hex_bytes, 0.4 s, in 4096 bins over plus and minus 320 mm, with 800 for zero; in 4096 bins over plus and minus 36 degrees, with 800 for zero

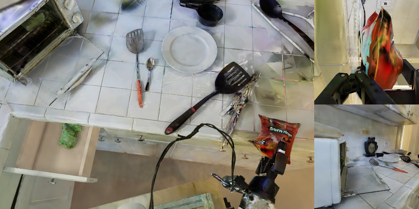R 372 699 114, 46 0 89, -3 -100 2, 57. Camera 755, 0 94 34, 100 0 0

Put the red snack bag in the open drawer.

8007F87FF8067FA7F658F
